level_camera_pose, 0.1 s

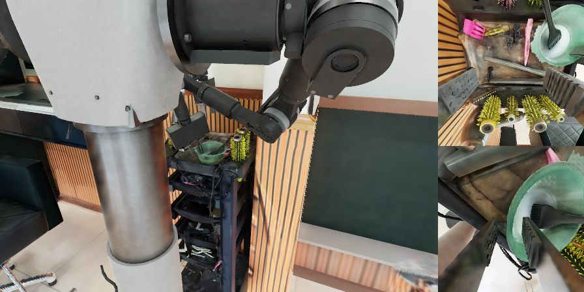R -88 408 880, 23 95 23, 82 -31 47, 29. L -48 303 1052, 13 99 -5, -37 0 -93, 80. Camera 462, 0 40 92, 100 1 0
R478602470523595523582469547029 L488576513513599495463500407080

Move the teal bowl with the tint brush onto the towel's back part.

R479604470523595523582469547022 L488576513513599495462500407080
